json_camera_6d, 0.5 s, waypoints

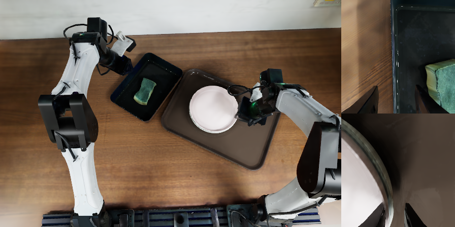R 255 14 801, -26 27 93, 90 42 13, 19. L -167 -176 829, 36 8 93, 82 45 -35, 36. Camera 790, 0 -36 -93
{"right": {"position": [0.255, 0.014, 0.801], "rotation": [0.350, -0.869, 0.349, 0.899, 0.416, 0.134], "gripper": 0.019}, "left": {"position": [-0.167, -0.176, 0.829], "rotation": [0.445, -0.890, -0.097, 0.821, 0.449, -0.353], "gripper": 0.036}}

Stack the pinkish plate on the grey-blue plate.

{"right": {"position": [0.256, 0.013, 0.798], "rotation": [0.356, -0.870, 0.342, 0.899, 0.419, 0.129], "gripper": 0.020}, "left": {"position": [-0.167, -0.176, 0.829], "rotation": [0.445, -0.890, -0.096, 0.821, 0.449, -0.352], "gripper": 0.035}}
